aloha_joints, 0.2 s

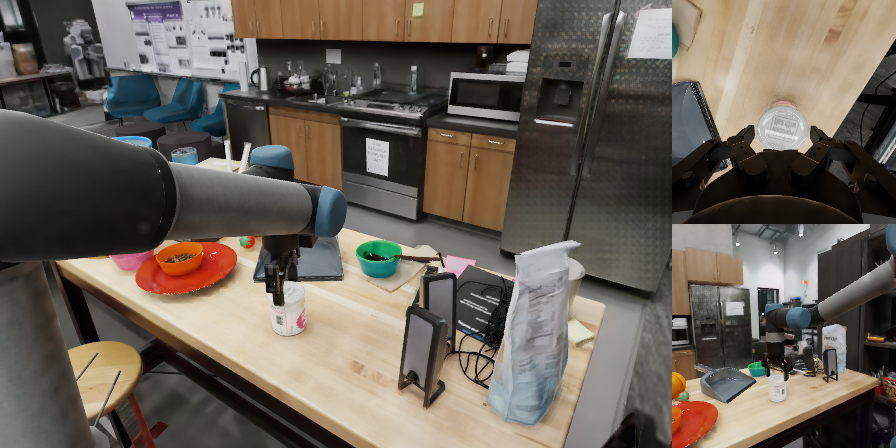R joints -179 -86 110 -114 -90 76, 485 143 93, 0 0 -100, -97 -26 0, 85. Camera -133 -322 611, 79 43 -44, 46 -88 -4
[-3.120, -1.501, 1.920, -1.988, -1.575, 1.328, 1.00]

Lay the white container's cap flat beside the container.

[-3.123, -1.499, 1.924, -1.991, -1.574, 1.327, 1.00]
